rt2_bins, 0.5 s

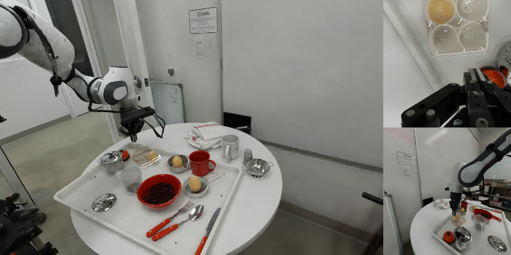R 686 206 127, 2 8 -100, -94 35 1, 0. Camera 149 -517 598, 72 52 -46, 54 -84 -9

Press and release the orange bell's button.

0 118 172 123 123 129 100 255
